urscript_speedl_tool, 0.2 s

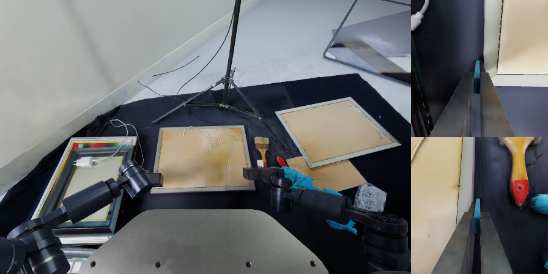R 248 883 449, -7 82 56, 100 6 4, 0. L -258 883 359, -3 98 19, 100 2 4, 0. Base. Camera 903, 1 81 59, 100 -1 0

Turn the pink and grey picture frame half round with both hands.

speedl(in_tool([0.039, 0.008, 0.025, 0.08, 0.19, -0.09]), a=5) # right
rq_move(255) # right
speedl(in_tool([-0.005, 0.012, 0.004, 0.00, -0.01, -0.05]), a=5) # left
rq_move(255) # left
set_base([0.000, 0.000, 0.00])
